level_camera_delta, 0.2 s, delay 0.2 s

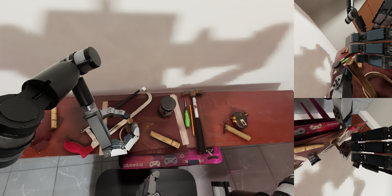R 35 630 3, -29 45 85, 44 85 -29, 28, tips -111 -68 128, -100 -101 128, -76 -118 128, -53 -137 120. L -25 608 230, 87 3 50, 50 0 -87, 24, tips -113 70 127, -109 112 126, -72 114 125, -50 134 119. Base. Camera 734, 5 87 49, 100 -6 0

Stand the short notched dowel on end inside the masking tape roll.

R500500500500500500499t500500500i500500500m500500500r500500500 L500500500500500500519t500494505i499503510m487518507r488518507 B500500500
